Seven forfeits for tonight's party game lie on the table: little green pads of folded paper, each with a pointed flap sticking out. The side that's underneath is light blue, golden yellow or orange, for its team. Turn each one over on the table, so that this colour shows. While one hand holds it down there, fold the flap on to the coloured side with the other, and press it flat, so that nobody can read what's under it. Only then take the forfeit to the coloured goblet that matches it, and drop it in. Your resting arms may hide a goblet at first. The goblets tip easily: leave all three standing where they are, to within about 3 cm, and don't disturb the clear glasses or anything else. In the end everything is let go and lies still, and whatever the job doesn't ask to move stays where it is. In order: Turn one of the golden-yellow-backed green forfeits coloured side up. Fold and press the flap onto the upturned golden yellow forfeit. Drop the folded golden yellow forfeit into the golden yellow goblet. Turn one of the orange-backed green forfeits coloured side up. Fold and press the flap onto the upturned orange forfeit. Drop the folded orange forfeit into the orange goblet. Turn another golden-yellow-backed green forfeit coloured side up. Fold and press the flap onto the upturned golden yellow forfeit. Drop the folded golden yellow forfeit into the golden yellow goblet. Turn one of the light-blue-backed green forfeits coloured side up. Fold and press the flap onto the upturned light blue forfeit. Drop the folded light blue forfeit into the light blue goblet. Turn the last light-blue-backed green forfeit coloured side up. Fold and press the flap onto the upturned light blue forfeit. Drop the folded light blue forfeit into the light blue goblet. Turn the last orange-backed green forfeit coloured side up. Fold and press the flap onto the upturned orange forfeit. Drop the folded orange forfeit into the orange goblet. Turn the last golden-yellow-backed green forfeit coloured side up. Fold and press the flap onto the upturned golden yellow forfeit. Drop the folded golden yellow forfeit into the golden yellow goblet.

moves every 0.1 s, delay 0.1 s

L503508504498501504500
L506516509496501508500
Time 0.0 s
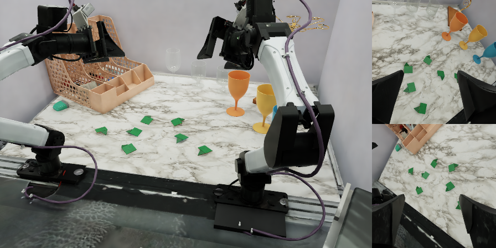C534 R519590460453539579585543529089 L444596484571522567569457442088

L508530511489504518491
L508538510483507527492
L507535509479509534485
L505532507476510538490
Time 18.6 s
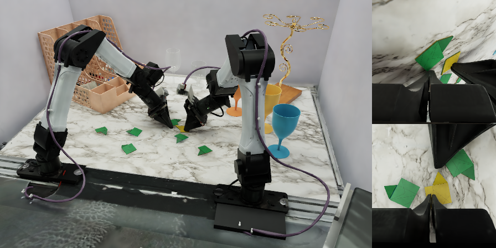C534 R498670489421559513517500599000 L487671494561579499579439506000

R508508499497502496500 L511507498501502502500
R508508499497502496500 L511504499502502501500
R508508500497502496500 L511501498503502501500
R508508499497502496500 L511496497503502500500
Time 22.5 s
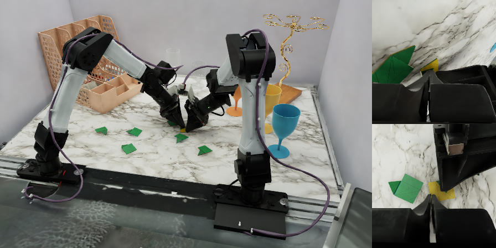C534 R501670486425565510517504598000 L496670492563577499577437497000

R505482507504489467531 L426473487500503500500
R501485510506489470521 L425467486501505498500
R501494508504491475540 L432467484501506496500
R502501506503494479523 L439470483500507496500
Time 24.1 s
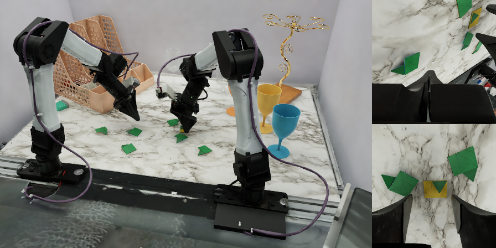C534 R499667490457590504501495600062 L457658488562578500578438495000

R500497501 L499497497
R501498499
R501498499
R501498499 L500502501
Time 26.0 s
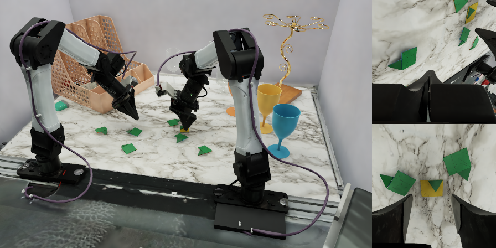C534 R498665491456590506500494600062 L456657487564577499577436495000

R500502499
R500507500499500499495
R500512500498499499495
R500515501498498498495
R500515501498498498500
R500518501497498498500
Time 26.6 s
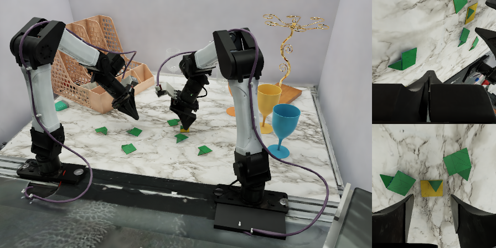C534 R498665491456590506500494600057 L456657487564577499577436495000

R500519502497498498500
R500519502497499498500
R499518503497499498500
R499515504
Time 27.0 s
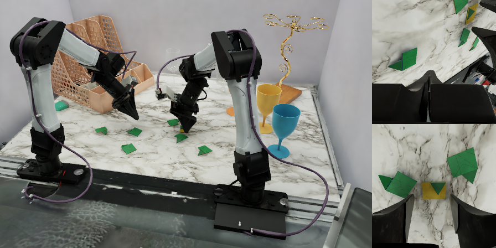C534 R499668490457590503499496600057 L456657487564577499577436495000

R499514505
R498510506
R498508506
R498508507500499500495
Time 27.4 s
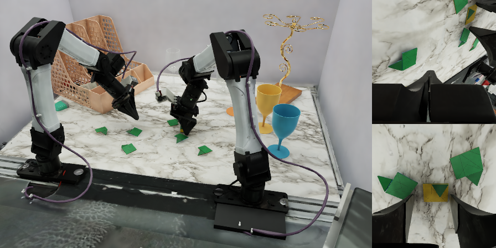C534 R499670489458591501499498600057 L456657487564577499577436495000

R498508507500499500495
R498508507
R498506506
R499504505
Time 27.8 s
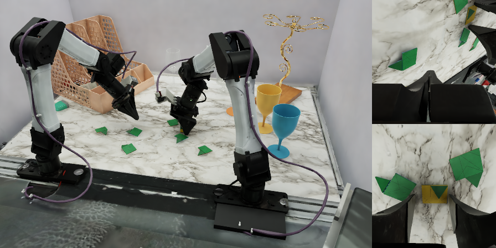C534 R499671490458591501498499600052 L456657487564577499577436495000

R500504503
R500504502500500500483
R499504502500500500483
R500504502500500500487
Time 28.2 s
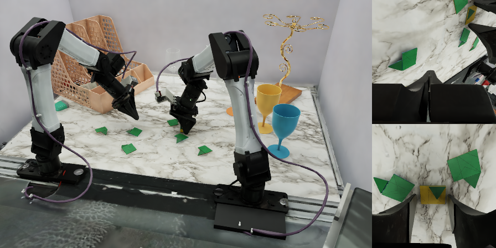C534 R498671491458591501498498600044 L456657487564577499577436495000

R500504501
R500504501
R500504500
R501504501500500499506
R501504501
R500504501
R501504501
R501504501
R501504500
R501504500
R501504500
R505492492496500498500 L488497490498506503514
R508481484493500497500 L476494481496513506505
R512459481492500497500 L466491478495526510511
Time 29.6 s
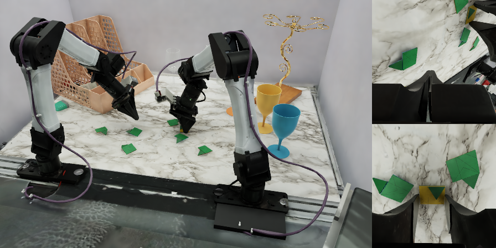C534 R498671491458591500498499600039 L455657486563578498577437495005

R515439480491500497500 L463486481496538512500
R520418484494504500500 L467486491499549514521
R524403487497508503500 L466490493500555516514
R534399489499516506500 L468493494502557518522
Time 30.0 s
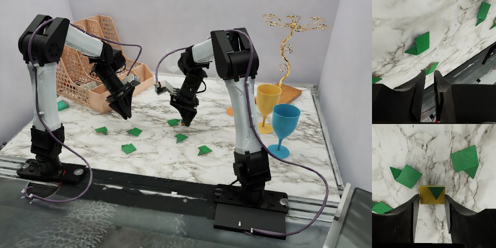C534 R500660490461592495498504600039 L448655487551584480579445472020

R539401489499521509500 L470494495504558518513
R546411489498528513500 L474494495507559517520
R549418490499532515500 L476494498509559517511
R556425492502538518500 L477496501512558516516
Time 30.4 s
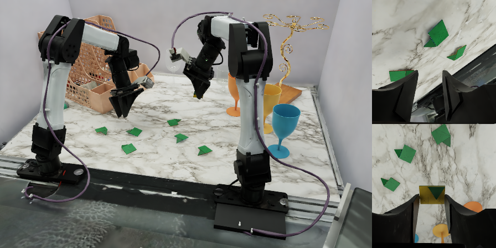C534 R513634494455589509518499598039 L443656489524592468561460432043

R560428495505541519500 L479496505513557515509
R566434498510543520500 L481497507515556513511
R570439502514545520500 L483497508517556511505
R574453504518544517500 L484497506518556509505
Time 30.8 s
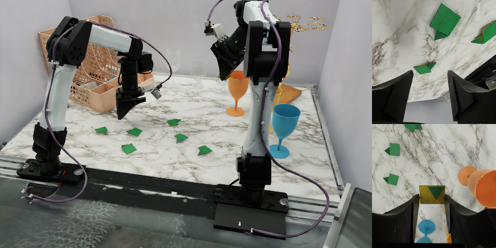C534 R536617496452581534556498583039 L440658490497597476522477405058

R576467503520542515500 L486494508521556506500
R567489499517533512500 L491490511522557502500
R560502499515526509500 L493490513523557499500
R542513499511515506500 L492492511522556498500
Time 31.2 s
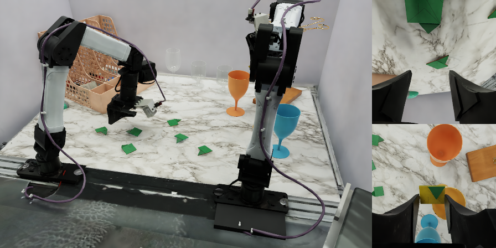C534 R562612495466570563586496551039 L435660488484599496472491404061

R528518498508508504500 L492494509521554497500
R514514498505503503500 L492495507518549496500
R506511497504501502500 L492497505516545496500
R501503497504500502500 L491499505513537496500
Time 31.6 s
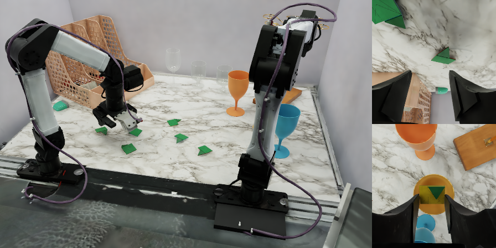C534 R572621494471568568592499540039 L429661486490598517432506427061

R498501496503500502500 L488501504511530497500
R496497496503499502500 L485503503507517499500
R496494497503499502500 L483506500503508500500
R496494497503499502500 L489504500501504500500
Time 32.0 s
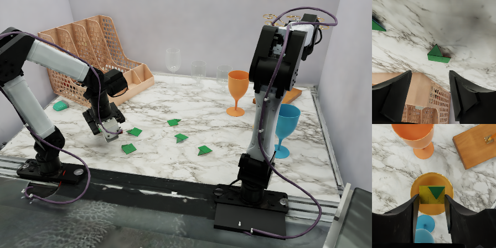C534 R573623494472568568592499539039 L424663485499596527417514446061

R496494497503499502500 L494502500
R496494497503499502500 L500498501
R496494497 L502496501
R497494497 L501497500
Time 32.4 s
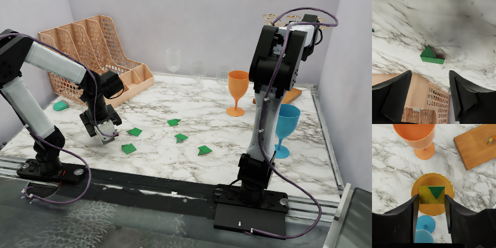C534 R573623494470567568592500540039 L422664485499596527416514447061

R497493498 L500497500
R499494499 L500497500
R500498500
hold
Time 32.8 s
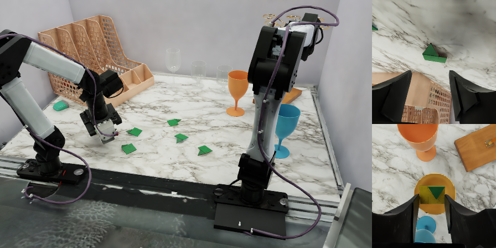C534 R572621493470565570591500540039 L422663486500596528415515449061

R501503500 L498501498
R501503500 L498501498
R501502500 L498501498
R501502500 L498501499
R501502500 L498501499
R501502500 L499500499
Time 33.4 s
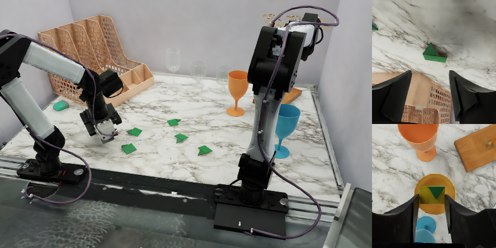C534 R572621493469565570591499540039 L422663486500596528415515449061

R501502500
hold
hold
hold
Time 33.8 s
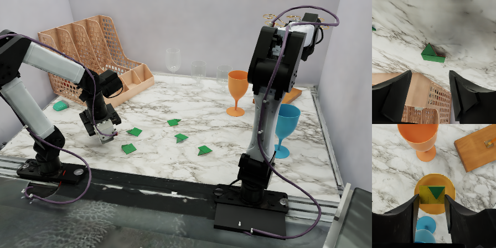C534 R572621493470565570591499540039 L422664486499596527415514449061

hold
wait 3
R500501500499501500514 L500506500498500503500
R500501500499501500514 L500511500496500505500
R500501500499501500512 L499514501494500506500
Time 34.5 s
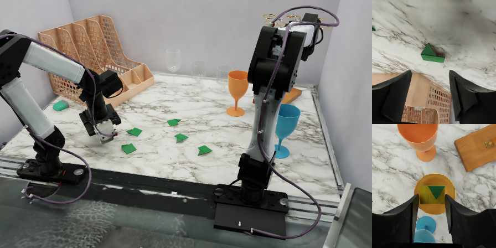C534 R572621493469565570591500540046 L422664485499596526415513449061

L500511503495500505500
L503506505498500503500
L505503506499501502500
L504505506498501503500
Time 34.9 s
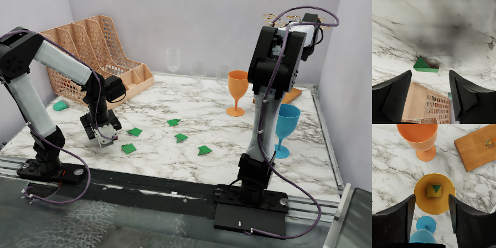C534 R572621493470565570592500540053 L420669484493598520414504448061

L503505506498500503500
L504504507
L504502506499500501500
L505500506500500500495
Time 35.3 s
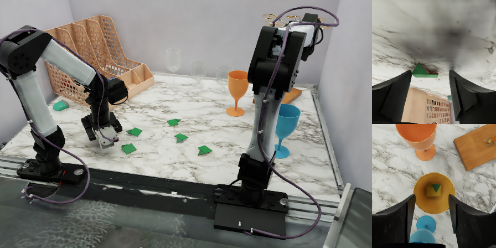C534 R572621493470565570592500539053 L420671484490598516414499448061

L505499507501500500495
L504498506
L504498506
L504499505
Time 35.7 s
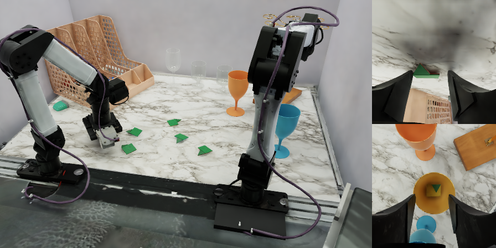C534 R572621493470565570592500539053 L421671484489598516414499448057

L503499505
L502499503501500500495
L501499502501500500495
L501499502
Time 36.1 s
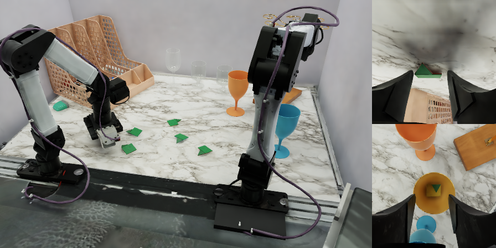C534 R572621493470565570592500539053 L421671485489598516414499448054

L500499502
L500499502
hold
L500500501500500500482
L500500501500500500482
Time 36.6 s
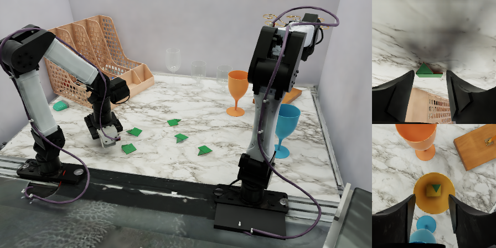C534 R572621493470565570592500539053 L421671485489598516414499448050

L500500500500500500487
hold
hold
hold
L499500500500500500506
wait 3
L508491501504502495500
L516481502508503490500
L534469503514500477500
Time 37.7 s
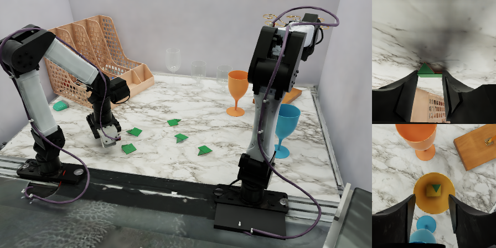C534 R572621493470565570592500539053 L422671486490598518414501448039

L547461502518497466500
L550465499515491457500
L547473496509487451500
L541482496503485451500
